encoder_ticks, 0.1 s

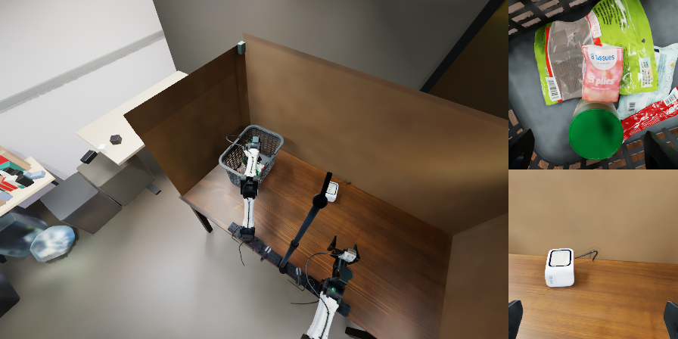R joints 4 1 1 0 -6 1, 243 -217 203, 99 17 2, 17 -99 -2, 104. L joints 29 124 127 -81 -12 -40, 384 507 187, 9 27 -96, 94 -35 -1, 76. Camera -250 27 1274, 46 33 -82, 58 -82 0
2097,2055,2065,2047,1984,2063,104,2375,3460,3488,1125,1914,1597,76

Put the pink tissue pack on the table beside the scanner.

2097,2055,2065,2047,1984,2063,104,2378,3469,3472,1151,1917,1600,76
